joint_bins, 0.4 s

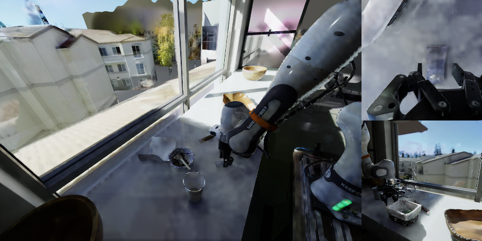R joints 51 17 -37 -148 28 161 -50, 428 72 25, 0 0 -100, -62 78 0, 56. Camera 322 564 615, 50 -66 -56, -82 -57 -6

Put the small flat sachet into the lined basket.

126 130 131 129 130 129 126 162
